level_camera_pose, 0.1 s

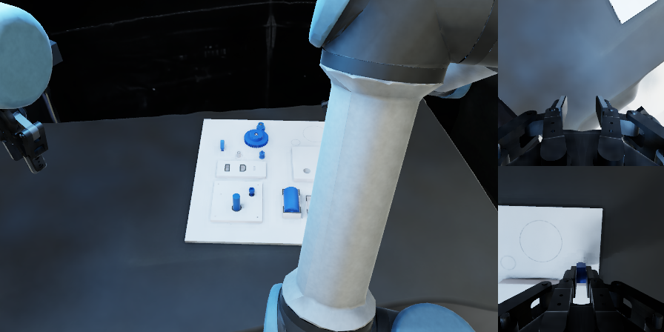R 234 665 746, 0 100 0, 100 0 0, 12. L -317 412 406, -2 100 0, 82 2 -57, 36. Camera 723, 0 73 68, 100 0 0
R559666437500600500600500500012 L421603351498600500582502443036

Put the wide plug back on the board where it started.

R560667437500600500600500500000
